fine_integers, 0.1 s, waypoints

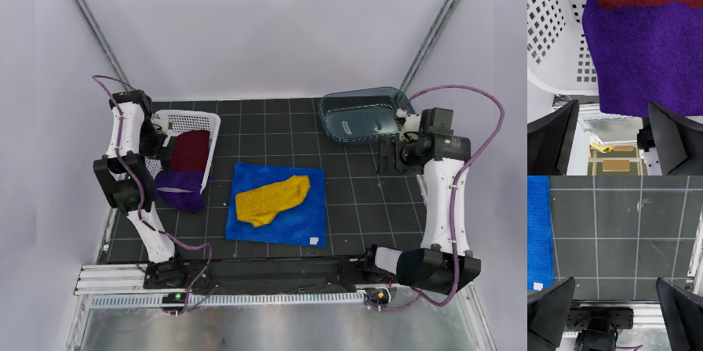R 238 -353 240, 49 0 -87, 0 -100 1, 86. L 313 376 158, -9 0 -100, -14 -99 1, 74. Camera -179 24 954, 50 0 -87, -2 -100 -1
23842,-35337,24032,30334,45,8003,8600,31316,37612,15792,31266,-2278,-1489,7363

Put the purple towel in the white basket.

23832,-35361,24029,30338,54,7947,8600,31224,37611,14992,31246,-2276,-1829,7456
